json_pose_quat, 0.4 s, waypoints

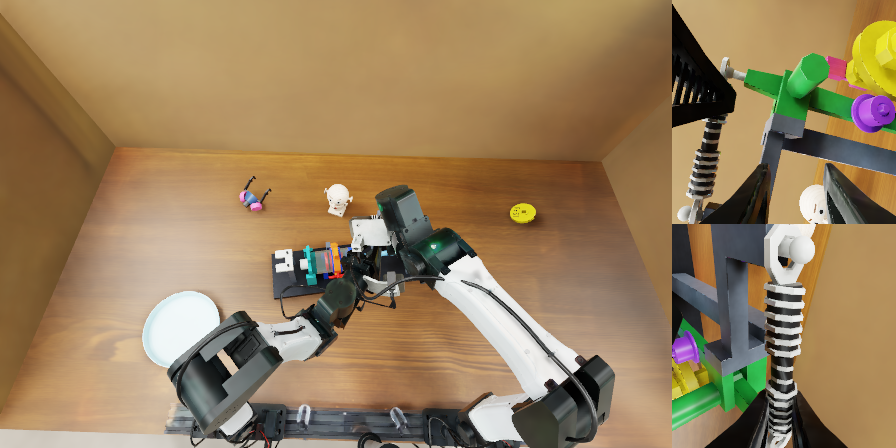R 395 -75 245, 72 3 -70, 68 17 71, 14. L 351 -41 187, 87 -49 -5, -19 -24 -95, 31. Camera 12 40 895, 49 1 -87, 3 -100 0
{"right": {"position": [0.395, -0.075, 0.245], "rotation": [0.289, 0.590, 0.708, 0.260], "gripper": 0.014}, "left": {"position": [0.351, -0.041, 0.187], "rotation": [0.254, -0.459, 0.560, -0.641], "gripper": 0.031}}

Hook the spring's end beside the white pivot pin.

{"right": {"position": [0.396, -0.075, 0.242], "rotation": [0.279, 0.590, 0.709, 0.265], "gripper": 0.000}, "left": {"rotation": [0.253, -0.459, 0.560, -0.642], "gripper": 0.030}}
